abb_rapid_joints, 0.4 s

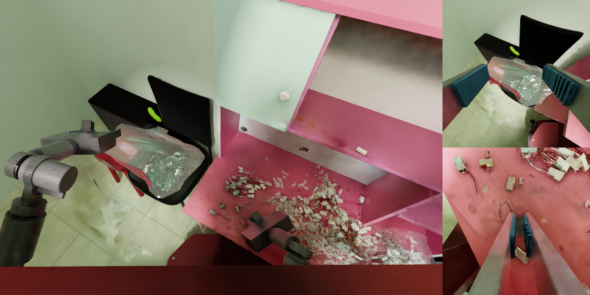R joints 93 -88 29 74 -14 -50 -142, 248 -119 32, 42 25 -87, 51 -86 -1, 9. L joints -87 -86 111 -127 14 77 -20, 468 373 291, 74 0 -67, 1 -100 1, 74. Torso joints 192. Base. Camera 60 -1 845, 54 -1 -84, -1 -100 0
T_ROB_R: MoveAbsJ [93.1,-88.4,29.3,74.4,-14.5,-49.7,-141.8], vmax, fine, tool0;
T_ROB_R: g_MoveTo 9.0;
T_ROB_L: MoveAbsJ [-86.6,-85.6,110.7,-126.9,13.8,77.1,-20.5], vmax, fine, tool0;
T_ROB_L: g_MoveTo 74.0;
Set_torso [192.5];
Set_base [0.0,0.0,0.0];

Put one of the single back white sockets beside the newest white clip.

T_ROB_R: MoveAbsJ [93.2,-89.1,29.0,70.1,-16.5,-46.1,-139.8], vmax, fine, tool0;
T_ROB_R: g_MoveTo 4.9;
